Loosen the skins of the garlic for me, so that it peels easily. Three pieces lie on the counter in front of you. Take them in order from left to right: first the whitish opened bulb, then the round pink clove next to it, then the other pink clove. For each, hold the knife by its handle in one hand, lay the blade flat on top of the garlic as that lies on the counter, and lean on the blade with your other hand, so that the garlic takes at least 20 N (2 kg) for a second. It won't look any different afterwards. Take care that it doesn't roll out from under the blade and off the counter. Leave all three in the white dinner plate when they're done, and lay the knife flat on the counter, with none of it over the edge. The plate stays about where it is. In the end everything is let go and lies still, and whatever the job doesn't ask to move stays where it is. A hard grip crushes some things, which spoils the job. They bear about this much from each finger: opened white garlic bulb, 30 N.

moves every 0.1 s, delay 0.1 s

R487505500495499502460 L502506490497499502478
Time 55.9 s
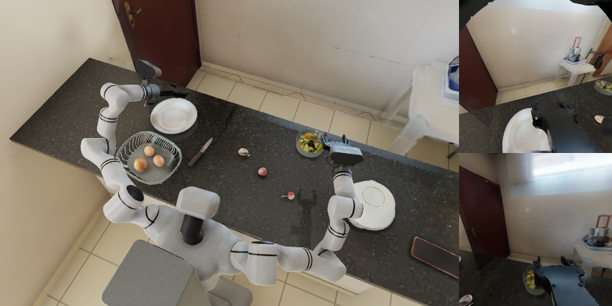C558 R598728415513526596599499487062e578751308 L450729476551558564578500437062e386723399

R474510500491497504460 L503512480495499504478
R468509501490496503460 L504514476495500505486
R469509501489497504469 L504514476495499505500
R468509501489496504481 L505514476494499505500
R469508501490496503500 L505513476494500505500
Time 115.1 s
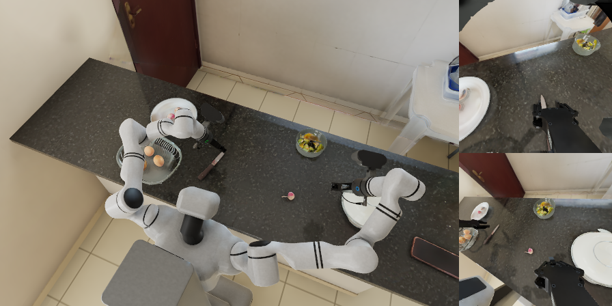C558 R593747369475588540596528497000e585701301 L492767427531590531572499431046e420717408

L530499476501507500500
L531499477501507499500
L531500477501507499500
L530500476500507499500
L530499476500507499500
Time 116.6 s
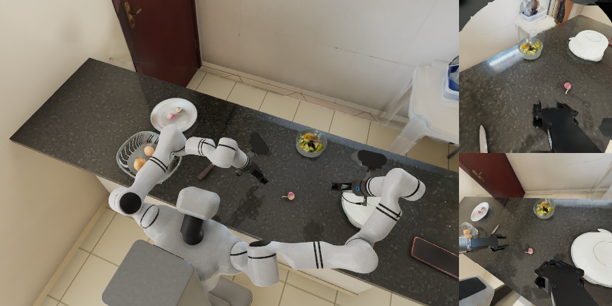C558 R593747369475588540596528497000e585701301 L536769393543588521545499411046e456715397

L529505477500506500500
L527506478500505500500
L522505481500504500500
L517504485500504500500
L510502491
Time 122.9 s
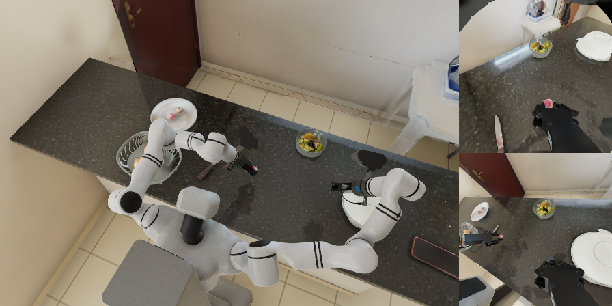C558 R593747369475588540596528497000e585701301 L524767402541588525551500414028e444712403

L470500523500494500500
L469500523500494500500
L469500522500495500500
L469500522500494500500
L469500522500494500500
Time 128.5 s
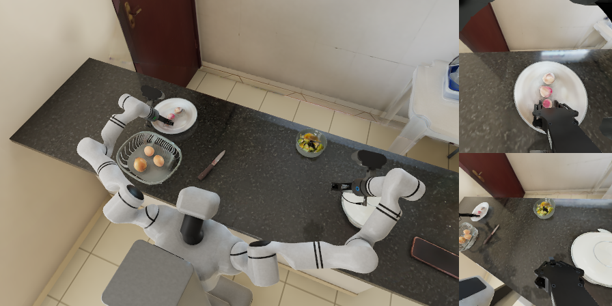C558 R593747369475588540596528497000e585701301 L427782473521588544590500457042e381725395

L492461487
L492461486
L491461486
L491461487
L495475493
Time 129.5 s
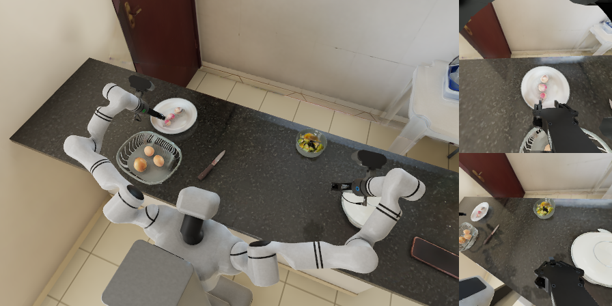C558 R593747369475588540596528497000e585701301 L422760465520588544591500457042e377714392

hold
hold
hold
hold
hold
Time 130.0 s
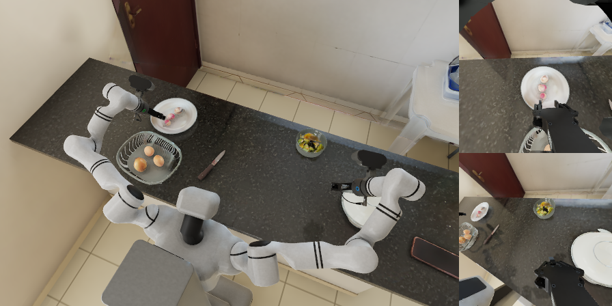C558 R593747369475588540596528497000e585701301 L422760465520587544590500457042e377714392

hold
hold
hold
hold
hold
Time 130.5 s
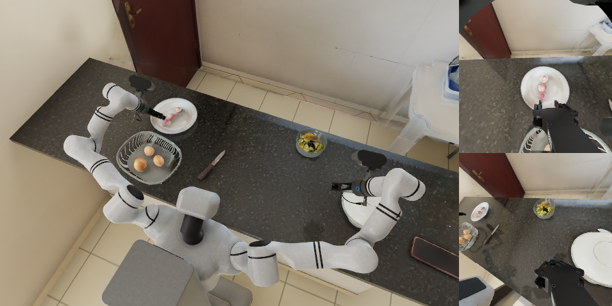C558 R593747369475588540596528497000e585701301 L422760465520587544590500457042e377714392

done
